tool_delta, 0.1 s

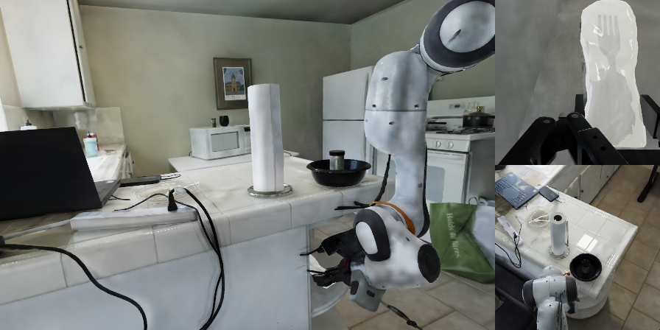R 194 492 724, -40 54 74, 88 0 48, 53. Camera 539, -1 19 98, 100 7 0

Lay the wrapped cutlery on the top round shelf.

R490497509503495499460
